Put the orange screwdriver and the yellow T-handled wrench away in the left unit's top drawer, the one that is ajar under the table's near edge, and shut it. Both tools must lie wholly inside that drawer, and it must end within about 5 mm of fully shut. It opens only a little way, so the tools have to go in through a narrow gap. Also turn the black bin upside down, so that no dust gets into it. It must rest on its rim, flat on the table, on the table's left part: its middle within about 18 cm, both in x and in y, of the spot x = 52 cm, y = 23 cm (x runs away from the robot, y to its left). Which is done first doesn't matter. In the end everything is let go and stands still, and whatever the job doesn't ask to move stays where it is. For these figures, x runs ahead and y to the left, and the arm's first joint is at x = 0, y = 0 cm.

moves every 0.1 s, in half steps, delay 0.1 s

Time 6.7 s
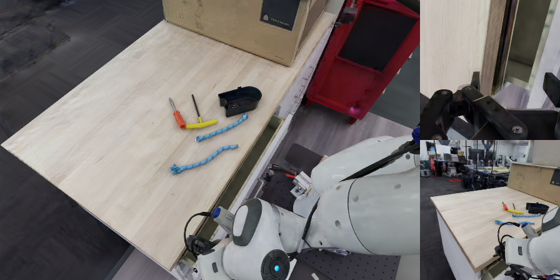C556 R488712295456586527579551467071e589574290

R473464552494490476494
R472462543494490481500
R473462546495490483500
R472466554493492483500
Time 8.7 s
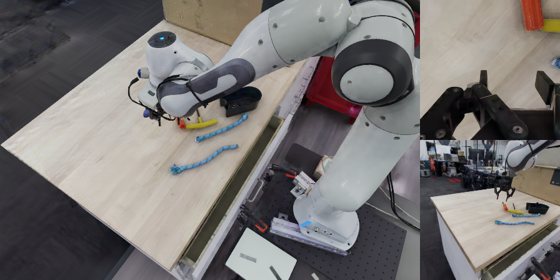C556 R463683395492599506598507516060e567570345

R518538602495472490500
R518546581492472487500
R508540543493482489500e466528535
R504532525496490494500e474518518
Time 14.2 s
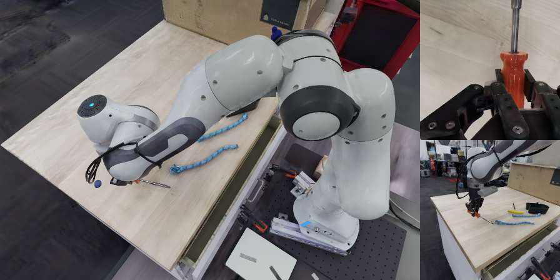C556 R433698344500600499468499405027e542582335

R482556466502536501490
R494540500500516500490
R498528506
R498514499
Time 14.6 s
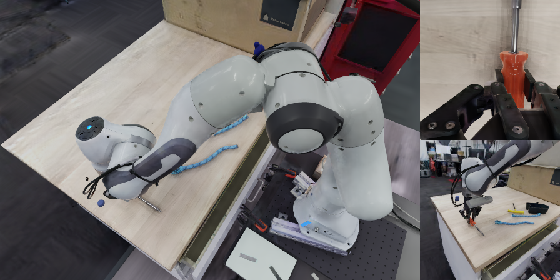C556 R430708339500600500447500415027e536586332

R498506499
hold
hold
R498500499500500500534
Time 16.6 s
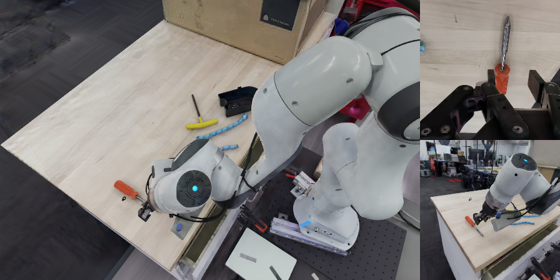C556 R453691324454584528448500415044e570567326

R521522489513500522500
R510534495511502517500
R500528500504500508500
R496508499
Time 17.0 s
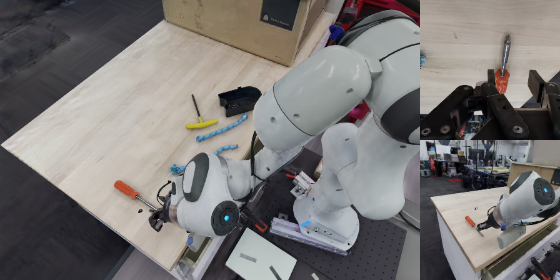C556 R457697322444575535447500415044e569567325

R496492501
hold
hold
hold
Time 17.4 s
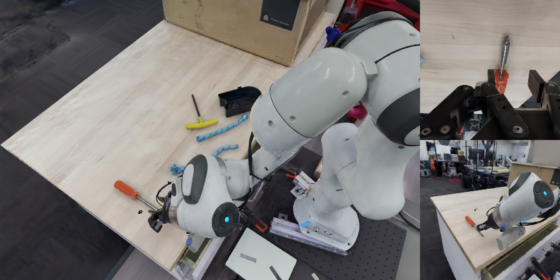C556 R456696322443575535448500415044e568568325

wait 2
R499522504
R495544507
R488556509
R480550508499498502500
R483534505
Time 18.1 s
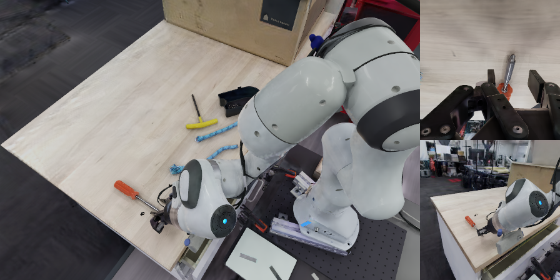C556 R456704324444575535448500415044e562570324

R488526504
R492510499500500500460
R494504498500500500460
R499502497500500500460
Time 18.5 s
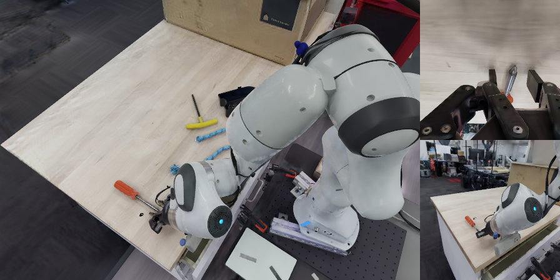C556 R454708324443575534448500414032e557572323

R500502500500500500469
R500502500500500500478
R502502501500500500487
R500502500500500500491
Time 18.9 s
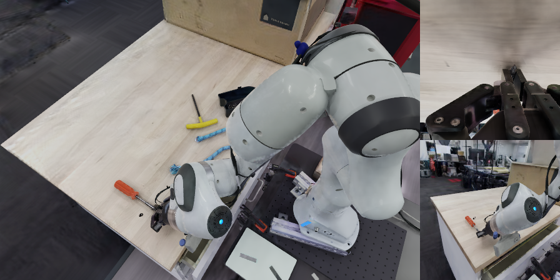C556 R454708324443575534448500414010e557572323

R500502500500500500491
R502476501500500500491
R502448501
R512432491493500489491
R524440481486500480491
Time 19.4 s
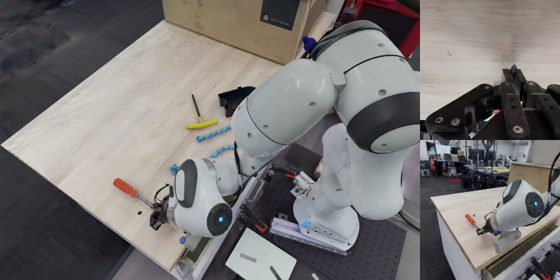C556 R454703324444576534448500414010e561570324

R529452479484500473491
R528450480485500476491
R538450471486500474491
R546454468484500473491
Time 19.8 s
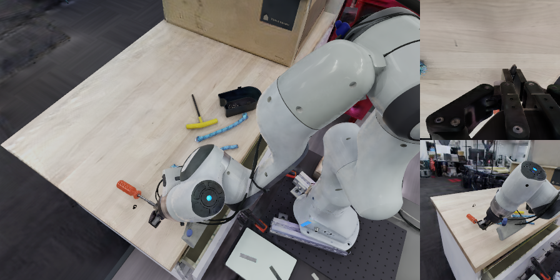C556 R459693320457587525448499415010e573566326

R548456460484498473491
R548454462484498475491
R567442450478500467491
R588430434473500458491
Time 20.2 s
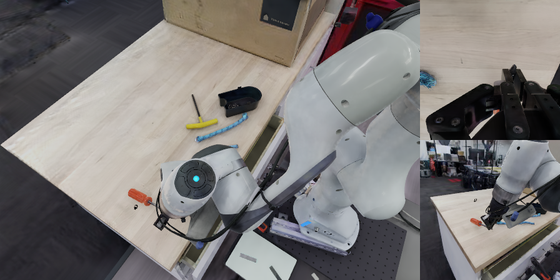C556 R470685313475596515448500415010e585564327

R599422419470498453491
R598428423470500453491
R595440426467500450491
R595442426466498447491
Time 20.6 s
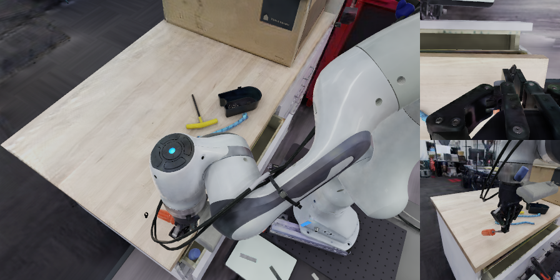C556 R490672298508600495447500415010e593564330

R572464441469498451491
R548486456471500456491
R516514478479500469491
R503520491487500483491
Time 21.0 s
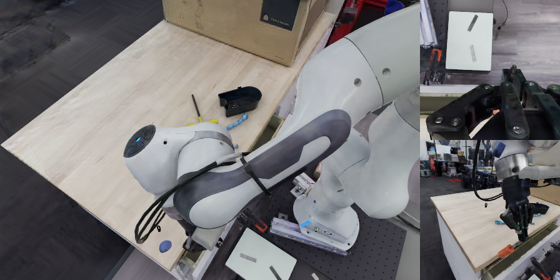C556 R504668288543586474447501415010e587564329

R499510496496500494491
R502498494
R501490498
R501492498
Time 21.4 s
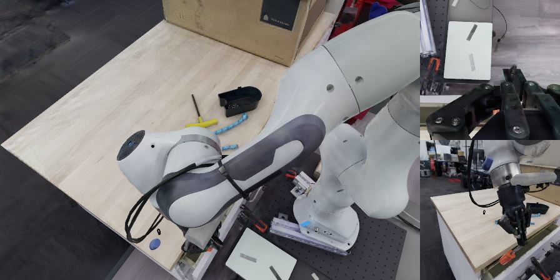C556 R504670287545585472447501415010e582564327

R501494498
R501494498
R501496498
hold
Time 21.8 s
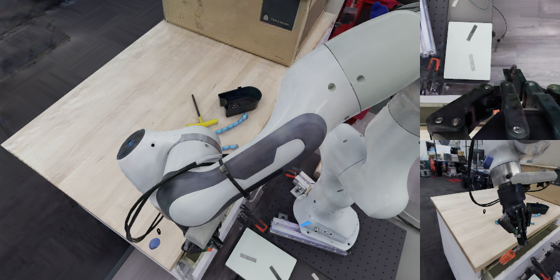C556 R504669287545585472447501415010e582565327

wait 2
R492522504
R484544509
R481564512
R481564510
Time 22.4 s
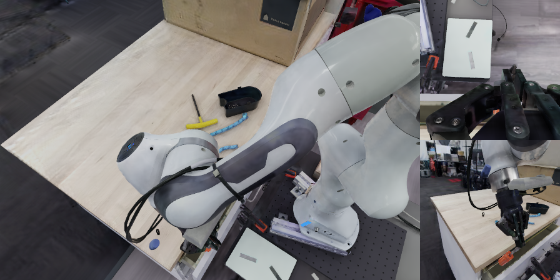C556 R503675288546585472447501415010e579565326

R487558508
R487558508
R487560508
R485560507
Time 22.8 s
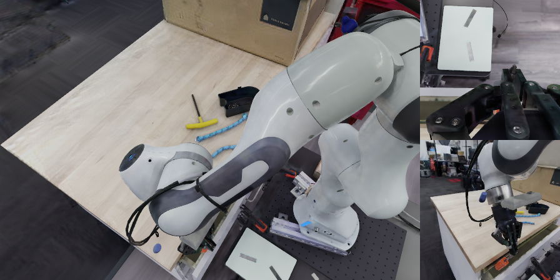C556 R499689290546585472447501415010e570567324

R483558507
R482558508
R482556508
R484554509501500504491
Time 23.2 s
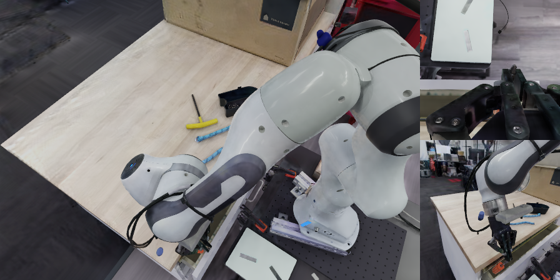C556 R497701292545585472447501415010e563570321

R487550506505500510491
R492548504506500513491
R501542498511500517491
R503538497514500520491
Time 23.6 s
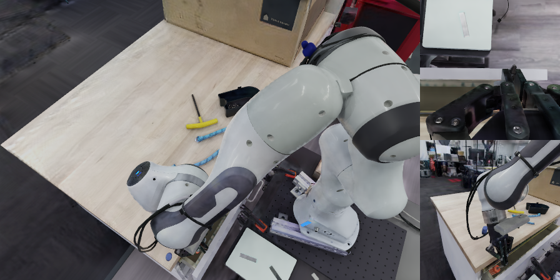C556 R495709293540588475447500415010e560571320

R505530498516500525491
R504526501516500525491
R497528508516500527491
R496528505518500528491
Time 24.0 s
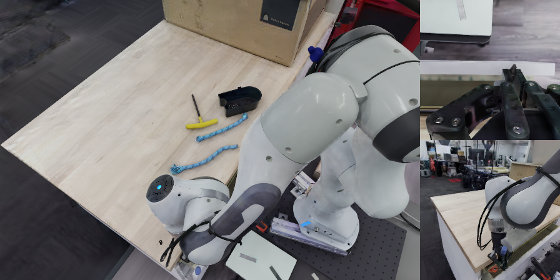C556 R495715293524596485447500415010e564570319

R494528506518500528491
R491528507518500526491
R483528511516500525491
R482528515516500525491
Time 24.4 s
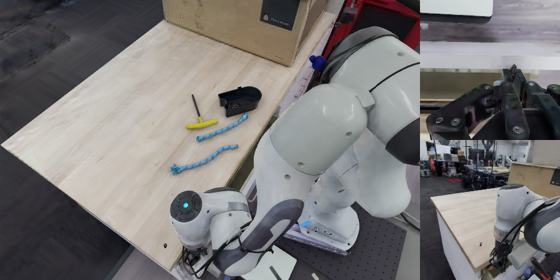C556 R492721294504600498447500415010e565570317

R482528515515500524491
R480524514515500524491
R481522512513500522491
R484520509513500522491
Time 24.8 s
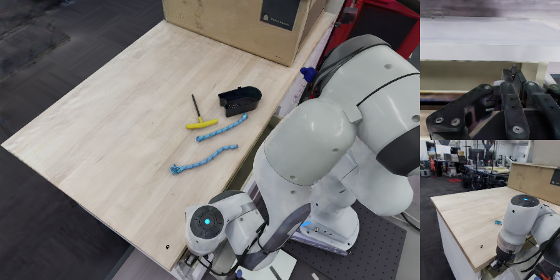C556 R488726297488599508447500415010e562572312

R487516506511500521491
R490514505511500521491
R492514505512500519491
R490514505512500519491
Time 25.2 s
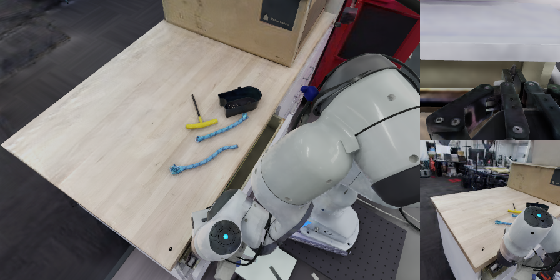C556 R486729299474595517447500415010e562576300

R490516503510500519491
R490516503509500516491
R494520504506498513491
R492524504505500508491
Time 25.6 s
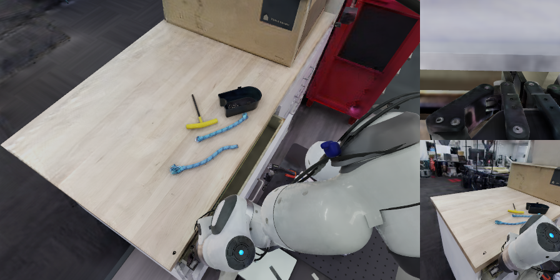C556 R485732299465591523447501415010e565583283

R494526504
R496524501
R498512499
R499506502e497512490
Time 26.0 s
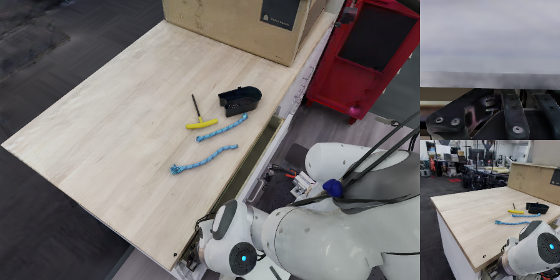C556 R483736300462589525447501416010e566590275

Re503506492
Re503506492
Re503506492
Re503506492
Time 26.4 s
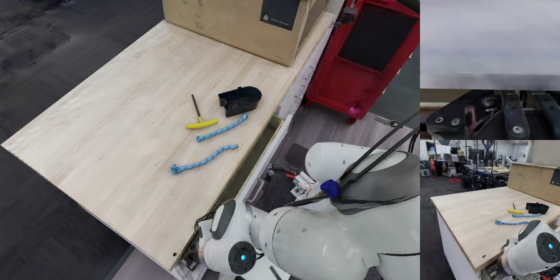C556 R483736300462589524447501415010e565591275

Re503506491
Re503506491
Re503506491
Re505506491
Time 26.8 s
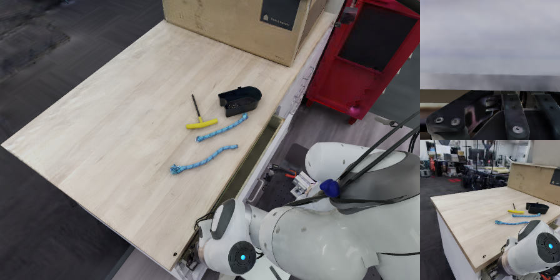C556 R484736300462589524447501415010e565591275

Re505506491
Re505506491
Re505506491
Re505506491
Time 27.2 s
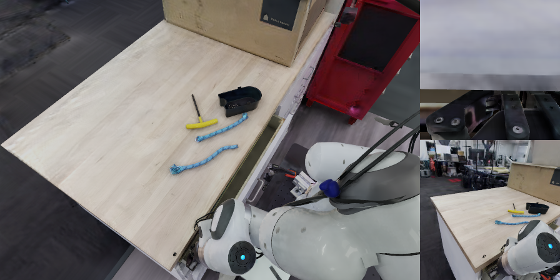C556 R483736300462589524447501415010e565591274

R502500501499500502517e505506491
R500500500499500502517e505508491
R502500501499500502517
R501500498500500500508
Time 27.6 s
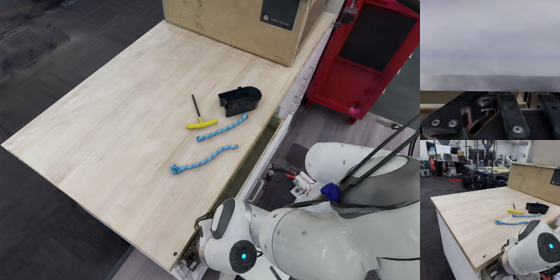C556 R484737300462589524447500415023e565590275

R516472491496500494500
R530446481492500487500
R538416482483500470500
R533410486476500460500
